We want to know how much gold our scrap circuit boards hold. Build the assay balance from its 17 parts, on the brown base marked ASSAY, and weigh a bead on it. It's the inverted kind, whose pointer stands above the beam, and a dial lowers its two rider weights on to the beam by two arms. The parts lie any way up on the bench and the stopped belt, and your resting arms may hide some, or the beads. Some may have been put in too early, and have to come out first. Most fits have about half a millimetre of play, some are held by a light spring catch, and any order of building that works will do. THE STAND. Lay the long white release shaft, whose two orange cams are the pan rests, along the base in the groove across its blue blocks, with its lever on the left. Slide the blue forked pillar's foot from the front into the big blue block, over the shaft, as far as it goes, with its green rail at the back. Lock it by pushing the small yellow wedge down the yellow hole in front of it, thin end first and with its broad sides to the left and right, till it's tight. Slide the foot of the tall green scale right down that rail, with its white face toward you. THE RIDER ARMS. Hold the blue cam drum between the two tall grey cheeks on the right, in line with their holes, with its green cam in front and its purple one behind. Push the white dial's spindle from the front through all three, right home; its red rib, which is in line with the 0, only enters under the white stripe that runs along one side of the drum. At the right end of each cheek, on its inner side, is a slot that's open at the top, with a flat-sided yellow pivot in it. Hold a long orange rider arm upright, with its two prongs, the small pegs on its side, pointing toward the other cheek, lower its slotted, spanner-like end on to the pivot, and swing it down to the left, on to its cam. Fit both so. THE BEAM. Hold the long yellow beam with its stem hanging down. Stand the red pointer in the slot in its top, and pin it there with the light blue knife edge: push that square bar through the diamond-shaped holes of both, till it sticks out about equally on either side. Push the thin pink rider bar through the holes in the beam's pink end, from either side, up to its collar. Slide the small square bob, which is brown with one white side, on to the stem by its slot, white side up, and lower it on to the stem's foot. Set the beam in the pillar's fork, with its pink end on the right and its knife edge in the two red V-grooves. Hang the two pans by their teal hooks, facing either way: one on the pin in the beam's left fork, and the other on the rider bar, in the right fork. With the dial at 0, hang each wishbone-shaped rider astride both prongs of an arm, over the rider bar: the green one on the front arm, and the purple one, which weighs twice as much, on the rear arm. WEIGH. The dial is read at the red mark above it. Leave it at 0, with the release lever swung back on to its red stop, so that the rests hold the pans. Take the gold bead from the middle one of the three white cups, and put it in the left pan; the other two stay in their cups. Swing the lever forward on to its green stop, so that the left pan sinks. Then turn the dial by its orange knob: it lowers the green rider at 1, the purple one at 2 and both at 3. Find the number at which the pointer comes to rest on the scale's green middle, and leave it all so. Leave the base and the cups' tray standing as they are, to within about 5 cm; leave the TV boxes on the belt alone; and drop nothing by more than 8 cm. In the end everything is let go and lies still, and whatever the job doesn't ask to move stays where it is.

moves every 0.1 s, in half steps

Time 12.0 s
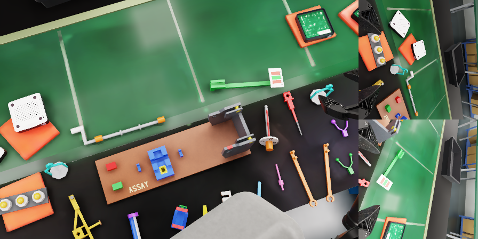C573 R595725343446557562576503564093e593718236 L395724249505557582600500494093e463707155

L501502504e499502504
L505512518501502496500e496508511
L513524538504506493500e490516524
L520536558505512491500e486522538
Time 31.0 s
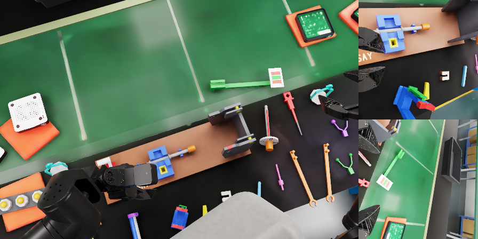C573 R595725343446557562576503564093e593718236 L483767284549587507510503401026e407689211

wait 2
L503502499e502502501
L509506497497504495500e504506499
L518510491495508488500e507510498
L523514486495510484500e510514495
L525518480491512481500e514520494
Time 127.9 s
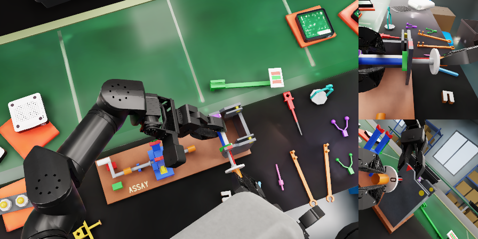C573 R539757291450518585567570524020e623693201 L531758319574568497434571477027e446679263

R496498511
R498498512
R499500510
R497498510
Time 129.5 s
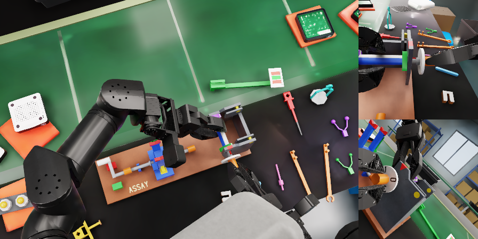C573 R537757298450518585567570524020e622696204 L531758319574568497434571477027e446679263

R500498508
R499498510
R497500510
R496498511
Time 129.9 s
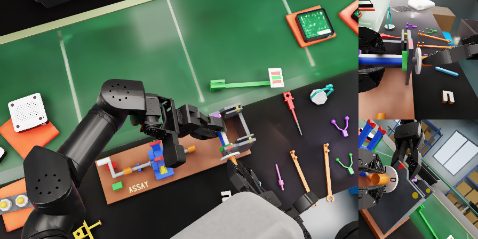C573 R537757299450518585567570525020e622697205 L531758319574568497434571477027e446679263

R497500510
R497500510
R497500510
R496500511
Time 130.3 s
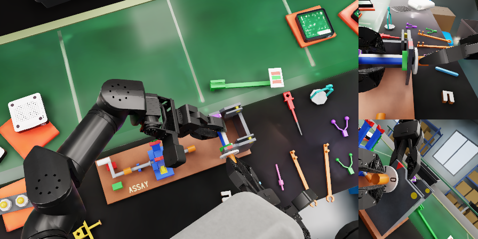C573 R536757301450518585567570524020e622697206 L531758319574568497434571477027e446679263

R496500511
R497500510
R498500506
R500500500
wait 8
L494494500
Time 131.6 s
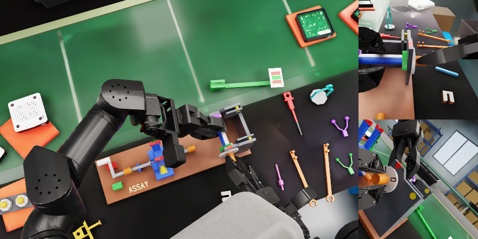C573 R536757302450518585567570525020e622698206 L531757319574568497434571477027e445678262

L487490500
L476480503
L470474503
L467472505
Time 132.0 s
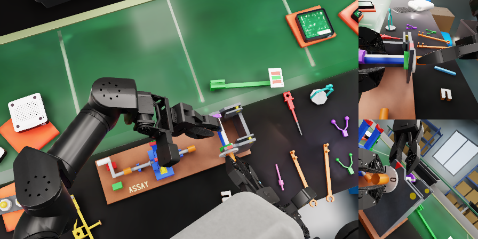C573 R536757302450518585567570525020e622698206 L527754318574568497434571477027e442677262

L470472503
L482460503
L492448504
L499442504
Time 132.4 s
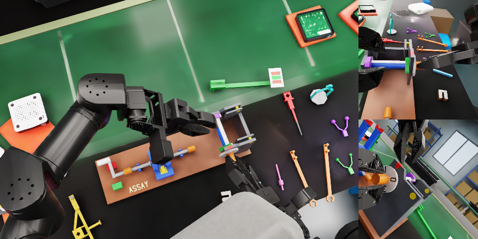C573 R536757302450518585567570525020e622698206 L524745318574568497434571477027e436674261

L497444503
L497466503
L497488503
hold
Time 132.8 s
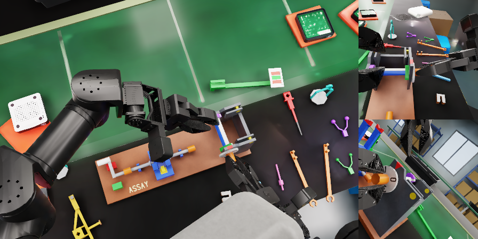C573 R536757302450518585567570525020e622698206 L524739319574567497434572477027e433671260

hold
L497500503
L497500503
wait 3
R500500500505500485490
R500500500511500470490
R500500500513500466490
